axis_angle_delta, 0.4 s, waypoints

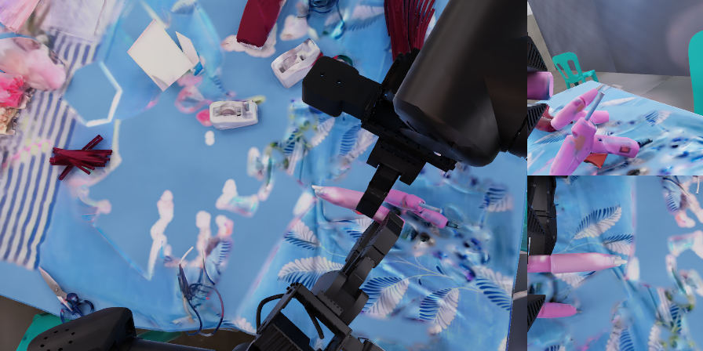R 441 -8 242, -16 21 -96, 87 -44 -24, 57. L 400 -24 161, 79 -52 -32, -7 44 -90, 30. Camera 310 2 852, 23 25 -94, 5 -97 -24

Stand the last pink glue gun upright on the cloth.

right position: -0.1 0.1 0.1; rotation: -0.10 0.99 0.10 0.5; gripper: 5.8
left position: -0.2 -1.2 0.3; rotation: 0.11 -0.75 -0.65 2.3; gripper: 1.3
